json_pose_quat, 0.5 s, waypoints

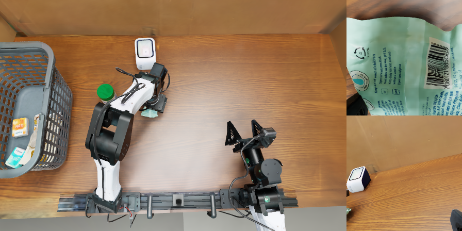R 245 -217 180, 99 16 -6, 13 -93 -34, 99. L 384 106 22, 8 6 -99, -26 -96 -8, 65. Camera 37 40 896, 32 -3 -95, -3 -100 2
{"right": {"position": [0.245, -0.217, 0.180], "rotation": [0.171, -0.724, 0.066, -0.666], "gripper": 0.099}, "left": {"position": [0.384, 0.106, 0.022], "rotation": [0.036, -0.990, 0.131, -0.038], "gripper": 0.065}}

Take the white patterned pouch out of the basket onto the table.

{"right": {"rotation": [0.171, -0.723, 0.066, -0.666]}, "left": {"position": [0.385, 0.106, 0.022], "rotation": [0.041, -0.990, 0.131, -0.037], "gripper": 0.080}}
